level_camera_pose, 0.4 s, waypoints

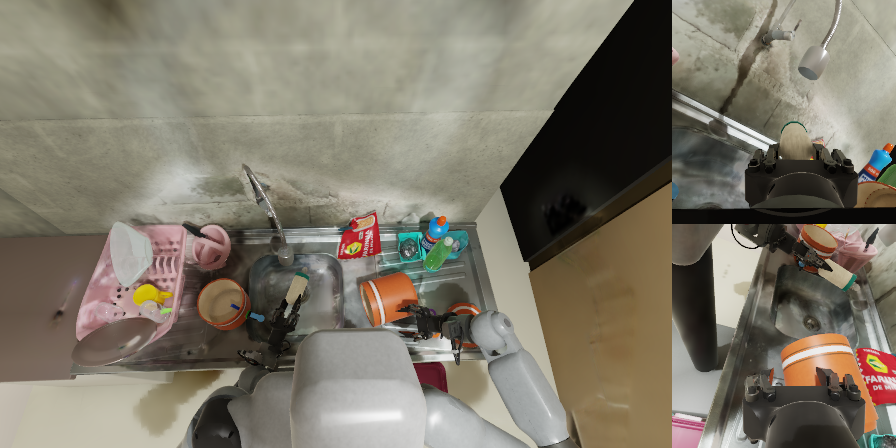R 216 1096 228, -61 76 21, -13 -36 92, 66. L -133 1122 317, 33 -1 94, 78 -56 -28, 48. Camera 1378, 1 88 47, 100 -1 0
R554774307439576521487464592066 L467781329533499594578444472048

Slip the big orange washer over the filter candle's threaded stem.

R587793303447583519522491597060 L467781329533499594578444472038
